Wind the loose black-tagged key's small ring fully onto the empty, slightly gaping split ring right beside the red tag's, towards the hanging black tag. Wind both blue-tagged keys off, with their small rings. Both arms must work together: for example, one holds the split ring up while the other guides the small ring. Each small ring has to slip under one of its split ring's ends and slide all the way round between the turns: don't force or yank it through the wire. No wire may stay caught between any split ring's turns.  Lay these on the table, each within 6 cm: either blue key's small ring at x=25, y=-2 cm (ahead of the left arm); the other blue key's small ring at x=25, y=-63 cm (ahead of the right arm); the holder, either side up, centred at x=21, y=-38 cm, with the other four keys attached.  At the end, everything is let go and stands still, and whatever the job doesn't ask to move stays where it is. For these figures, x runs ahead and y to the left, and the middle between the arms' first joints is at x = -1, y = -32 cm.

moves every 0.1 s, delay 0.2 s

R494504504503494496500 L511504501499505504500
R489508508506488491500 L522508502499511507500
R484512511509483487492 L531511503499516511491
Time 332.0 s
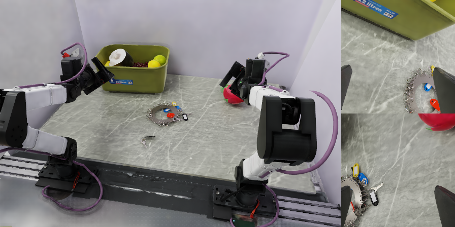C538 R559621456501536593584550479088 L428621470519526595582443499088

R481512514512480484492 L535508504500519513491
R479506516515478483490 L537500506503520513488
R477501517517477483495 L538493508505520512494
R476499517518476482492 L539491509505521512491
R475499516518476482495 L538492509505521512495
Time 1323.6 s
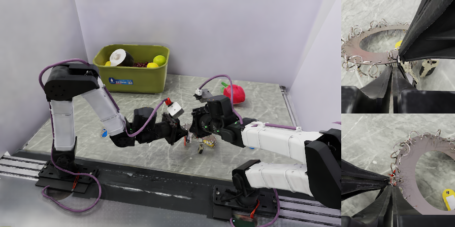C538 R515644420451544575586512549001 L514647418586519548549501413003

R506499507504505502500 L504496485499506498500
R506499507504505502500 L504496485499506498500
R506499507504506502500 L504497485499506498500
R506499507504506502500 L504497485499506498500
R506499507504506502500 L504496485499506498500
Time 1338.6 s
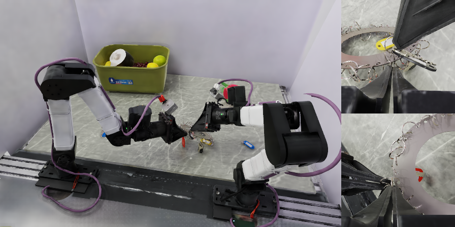C538 R516644421424544547563566541001 L513646416589517542544483412003

R498500496 L499500503
R498500496 L499500503
R498500496 L499500503
R498500496 L499500503
R498500496 L499500503
R498500496 L499500503
R498500497 L499500503
R498501497 L499501503
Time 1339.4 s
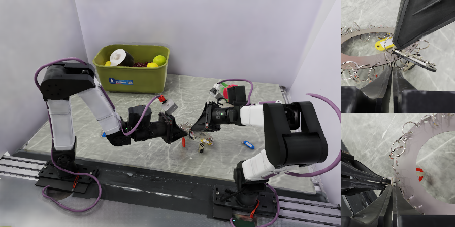C538 R516643420423544547563566541001 L513646415589517541544483412003

R498501497 L499501504
R499501498 L499500504
R500502498 L499500504
R500502499 L499500504
R500502499 L499500504
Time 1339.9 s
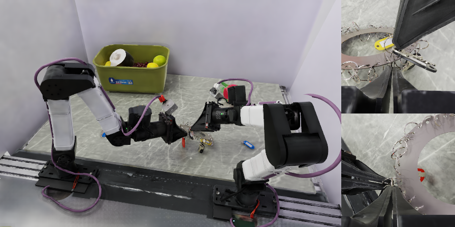C538 R516643420423544546562567541001 L513646415589517541544483412003

R500502498 L499500503
R500502499 L499500503
R500502499 L499500503
R500502498 L499500503
R500502499 L499500503
R500502499 L499500503
R499503498 L499500503
R499504497500501501500 L499500504
R499505496 L499501504
R500506496501503501500 L499500504
R500505496501503501500 L499499503
R499506496500504501500 L499499503
R499506497500504501500 L499499503
R499506498501504501500 L499499503
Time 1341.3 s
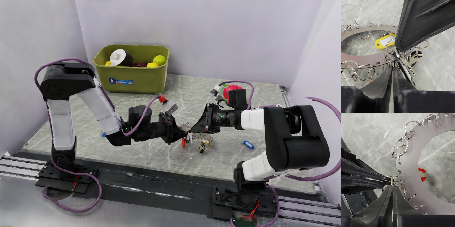C538 R516644419422541548561567542001 L513647415589518541544484412003

R500506500500504500500 L499499504
R501505501500503499500 L499499504
R501505501499503498500 L499499504
R502505501499503498500 L499499504
R502505501499503498500 L499499504
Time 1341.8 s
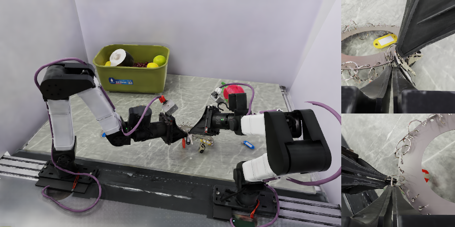C538 R515644418422538549560568543001 L513647415590518540543483411003

R502505501499503498500 L499499504
R502505501498503498500 L499499503
R502505501498502498500 L499499503
R502505500 L499499502
R502505499 L499499502
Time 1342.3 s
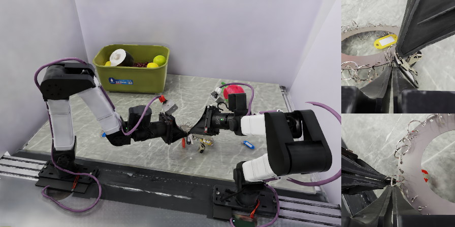C538 R515644419423538551561567543001 L513646415590518540543483411003

R501504498
R501504498
R501504498
R501504498
R501504498
R501503498
R500503498
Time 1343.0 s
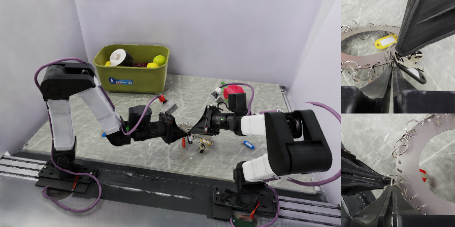C538 R516645419423539551562567542001 L512647415590518541543483411003

R500502499
L501498501
L501498501
L501498501
L501498501
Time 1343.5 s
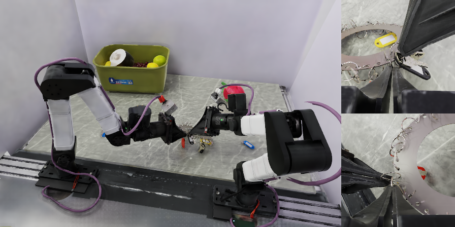C538 R516646419424540551562567540001 L512647415589518541544483412003

L501498501
R499503500501498501500 L501502499500498499500
R498506499501496501500 L500506498500495499500
R498509499502494501500 L499509497500493499500
R497509499503492502500 L499511495500491500500
R497509498504490502500 L498510495500490499500
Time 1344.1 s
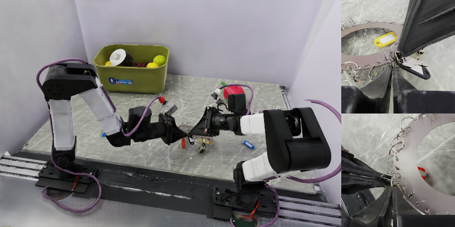C538 R516647419424541550562567540001 L512648416589518542545484412003

R496507498505490503500 L499508495500490498500
R496506498506490503500 L499507495500490497500
R496505499506490503500 L499507495500490497500
R497505499507490503500 L499507495499490497500
R497505500507491503500 L500506495499491498500
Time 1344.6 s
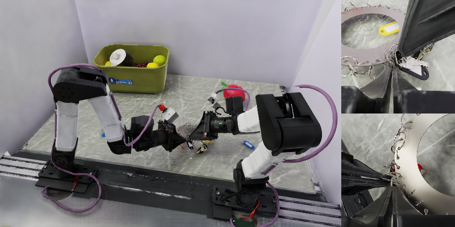C538 R514653418419541542558569544001 L511654414584519552554486417003

R497504501507491503500 L500505496499491498500
R498503502508492503500 L501505497499490498500
R499500502507494502500 L502502498499492498500
R500499503507494502500 L503501499499492497500
R500499504508494502500 L502501499499492498500
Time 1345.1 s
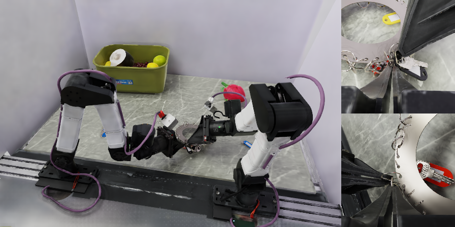C538 R513657416414539533551570549001 L510658412578520559562486422003

R499500504507495502500 L502502499499492498500
R499501504506494502500 L502504499499492499500
R499501504506494502500 L502504499499491499500
R499500504506495502500 L502504499499492499500
R500499503505496502500 L503502499499494499500
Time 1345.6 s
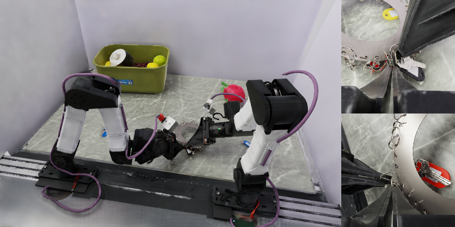C538 R513659416413538530549569553001 L510660412575520563565486426003

R500496503506498502500 L503499499500495499500
R500495504505498502500 L503498499500496499500
R500496503504498502500 L503498499500497499500
R500496503504499502500 L503499499
R500497503503499501500 L503499499
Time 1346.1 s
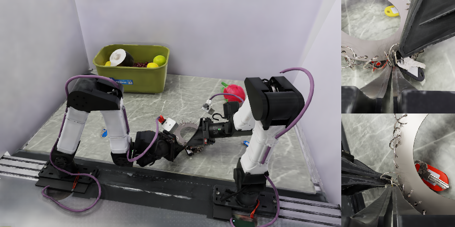C538 R513660416411537528546569556001 L510661412573520566569485429003

R500497502 L503500498
R500498501 L502501497
L502501497
L502501497
L502502497
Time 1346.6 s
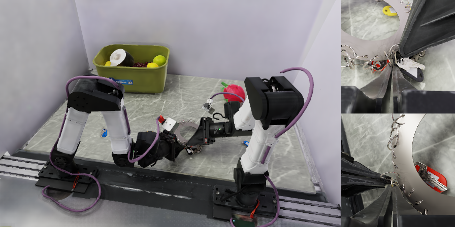C538 R513659417411535528545568558001 L510660412571518568571484431003

L502501498
L502501498
L501501498
L501501497
L501501498
L501501498
L501501498
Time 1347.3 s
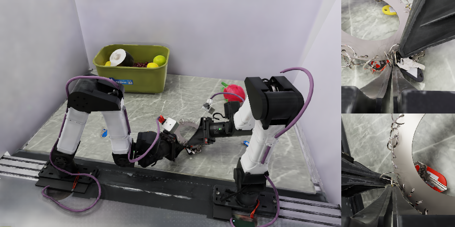C538 R513659417411536528545568558001 L510660412570518568571484431003

L501501498
L500501498
R499500501500499500500 L500502499500498501500
R499501501500498499500 L501504498500496501500
R499502501500497497500 L500505499500493501500
R499504501499496497500 L500506499500492500500
R499506499499496496500 L499508498500491500500
R499508498499495496500 L498509498500491500500
R499506498500496496500 L498508498500493501500
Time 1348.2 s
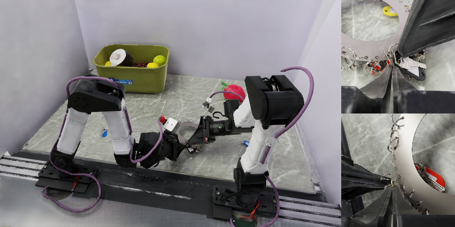C538 R513659418411537526546568558001 L511661413567518572574485435003

R498505499500497497500 L497506500500495501500
R499504499501498498500 L496505500500497501500
R498504499 L496505500
R499505499 L496505500
R499504499 L496505500
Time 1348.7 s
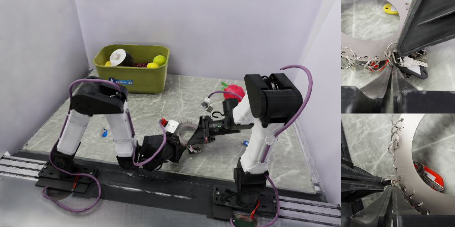C538 R513660417411539523545567558001 L512661412564518575577484439003

R499503500 L497504501
R500502501 L498502501
R501502501 L498501501
R501501502 L498501501
R501501502 L498501501
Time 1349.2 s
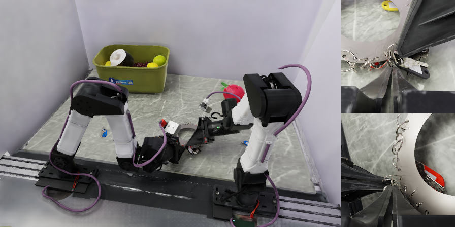C538 R512661417411540522545567559001 L511662412563519576578484439003

R501501501 L498501501
R501501502 L499501501
R501500502
L499501501
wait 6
L499500501500500501510
L499500501500500501510
L499501500500500501509
R499498498
R498497497
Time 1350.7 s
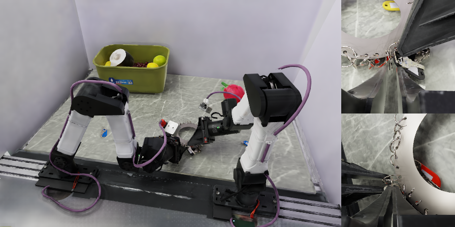C538 R513662418412542523547566559001 L511662412562518577579484440012

R498497497
R498497497
R498497497
R498497497
R498497497
R498498497
R499498498
R499498498
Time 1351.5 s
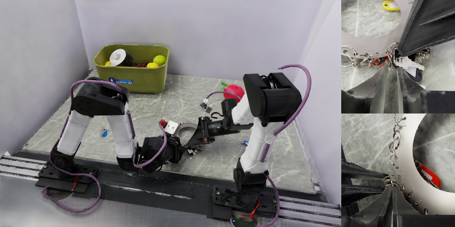C538 R513661418412541523547566559001 L511662412562518577579484440012

R499499498
R499499498
hold
hold
hold
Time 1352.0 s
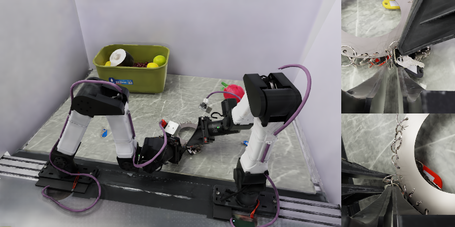C538 R513661417412541523546566560001 L511663412562519576579485440012

hold
L500498500494499503500
L499498501489498506500
L500496500484497508500
L501496500481496509500
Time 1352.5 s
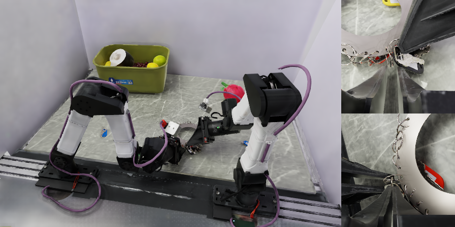C538 R513661417411540522545566560001 L511663412562522576579486440012

L497505503480495513500
L491513504480495517500
L488517503480495519500
L487514502480495519500
L488511501485496515500
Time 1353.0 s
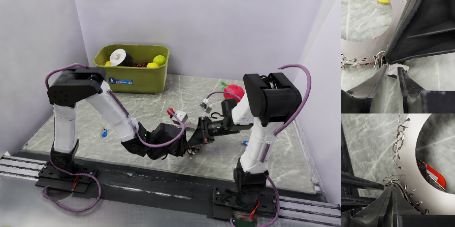C538 R512661417411540522544567560001 L514658411557542571582480446012

L488508501490497510500
L488507501495498506500
L492504502497498503500
L496499504
L498497505
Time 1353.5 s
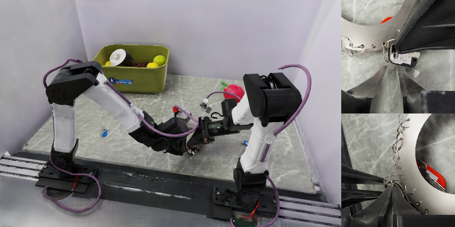C538 R512661417411540522544567560001 L512662411548559565585485450012

L500496505
L501496504
L502497502
L502498501
L502498501
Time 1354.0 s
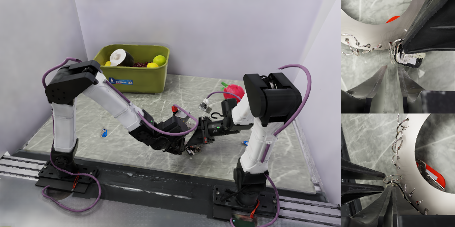C538 R513661417411540522545567560001 L510662412546561565586485452012

L502498501
L502498501
L501498501
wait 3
L500500502496500502500
L500501503492501504500
L500502503492501504500
L499506500494502504500
L497510496496503504500
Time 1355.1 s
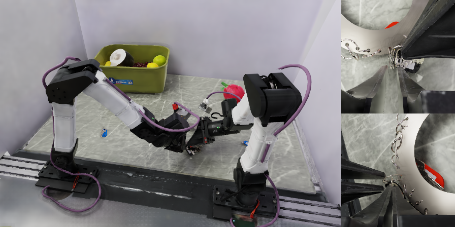C538 R513661417411540522545566560001 L512661414546562564587484453012

L497511495497503504500
L497510496498502503500
L497509497498502503500
L497509497498501503500
L497509497498501503500
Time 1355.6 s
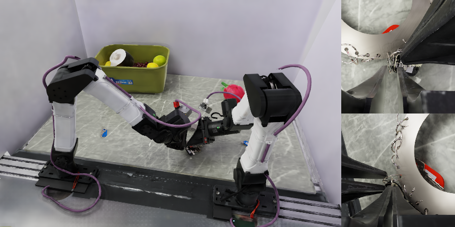C538 R513661417411540522545566559001 L512661414546564561587482453012

L497509497498501503500
L497509498499501503500
L497508498499501503500
L498507499
L498506499
L498506500
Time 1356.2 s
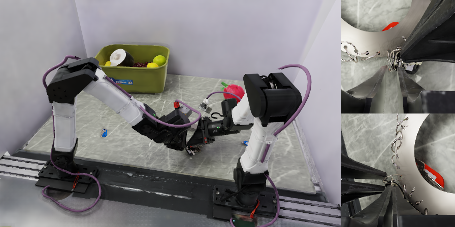C538 R513661417411540522545566559001 L512661414546565560586483453012

L499504500
L499503500
L499503500
L499502500
L499502500
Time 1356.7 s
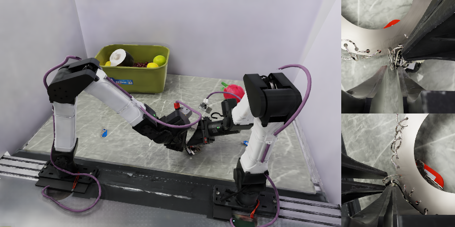C538 R513661417412541523546566559001 L512662413545566560587483453012

L499502500
L499502500
L499502500
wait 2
L498501500505499498500
L497501499509499496500
L496501498513498494500
L495501500517497493500
R499499499501501502500 L495500501519496492500
R499499500502503504500 L500493503520496489500
R499500500503505505500 L503487504520496486500
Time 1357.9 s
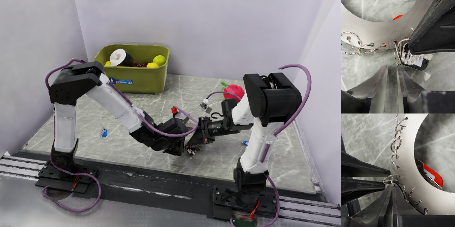C538 R513661417412541523546566559001 L509666412546559566587487452012

R498500499504506506500 L503486505520496486500
R498499501505507506500 L502487504520496486500
R498498503505507506500 L501488504520496487500
R499498504504505504500 L500489503515497490500
R500499504502504502500 L499489503510498492500
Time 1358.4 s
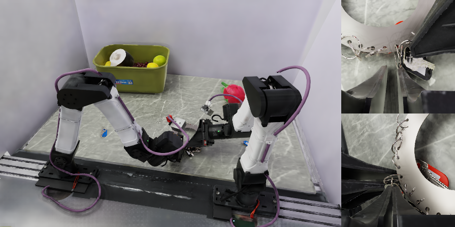C538 R512661416411535528545567559001 L510667413550540577586487451012

R500499504502503501500 L498489501505499495500
R501501502 L498490500503499496500
R501503501 L498490499503499497500
R501504501 L498491499502499497500
R501504501 L498492500502499498500
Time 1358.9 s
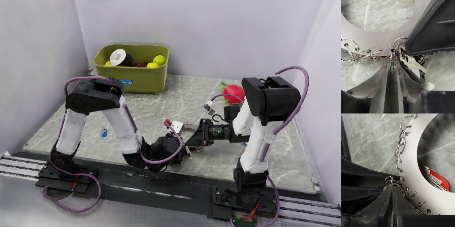C538 R511660417410531532544567560001 L510666413551530581586487451012

R501503501 L499493499
R502503501 L500494498
R502503501 L500495498
R501503501 L501496499
R501502500 L501496500
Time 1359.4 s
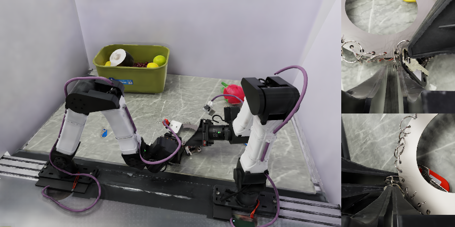C538 R511660417410530532544567560001 L509665413550528582587488452012

R501502500 L502495500
L501496500
L501497500
hold
hold
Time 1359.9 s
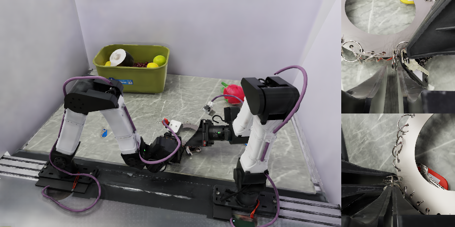C538 R512661417411531533545567559001 L509664413550527582586487452012

hold
hold
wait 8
L500501500494501503500
L500500500489502505500
L502498499484503507500
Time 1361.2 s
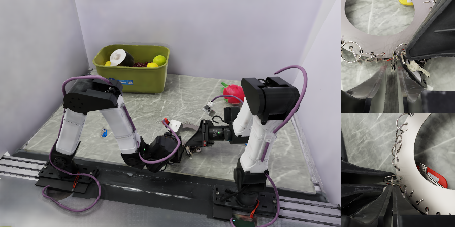C538 R512661417411531533545567559001 L509664413550527582586487451012

L505495501481503506500
L505498501480502508500
L501505500479503510500
L500507498478503511500
L499506498478504511500
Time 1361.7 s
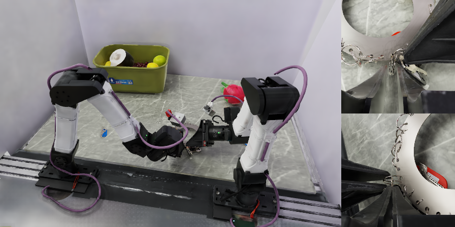C538 R512661417411531533545567559001 L510662414549544575586486452012

L500502498478503510500
L500500497478503510500
L500500496483503507500
L500500496489502504500
L499500495493501501500
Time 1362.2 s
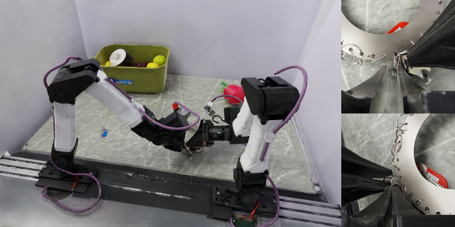C538 R512661417411531533545567559001 L510663415544566561587486453012

L502497497496500499500
L504495499497500498500
L506494500498499497500
L506493501498499497500
L506493502499499497500
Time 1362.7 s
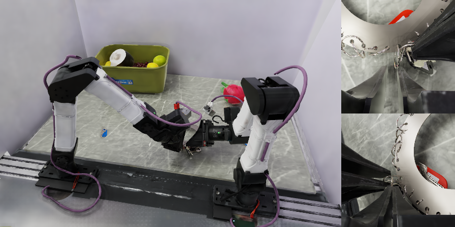C538 R512661417411531533545567559001 L508664413541572556587487452012

L504494503
L502497502
hold
hold
hold
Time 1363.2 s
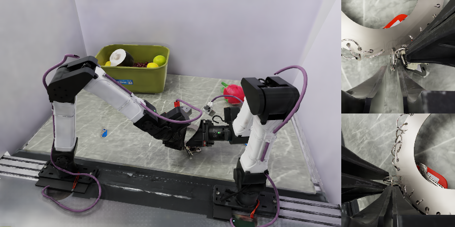C538 R512661417411531533545567559001 L510663414543572555587484453012

L501501501494501503500
L501500501488502506500
L501501502483503509500
L499505500481503511500
L497512496479505513500
L492521492477506516500
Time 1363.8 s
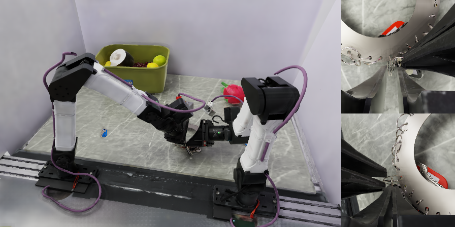C538 R512661417411531533545567559001 L512658416542577548587481455012

L487526490482506516500
L485526489488505513500
L486523488493504510500
L489521490496504508500
L492519493497503507500
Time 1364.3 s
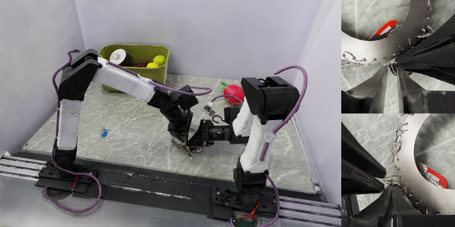C538 R512661417411531533545567559001 L513657417537587532588478457012

L493518495498503507500
L493517496499503506500
L495511497500502504500
L499505499
L500504499
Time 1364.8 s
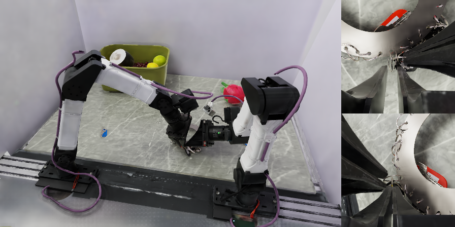C538 R512661417411532533546567559001 L511661416533590528588482456012

L500503500
L499503501
L499503501
L499503501
L499503501
L499502502
L499502501
L499502501
hold
L500501502
L500501501
hold
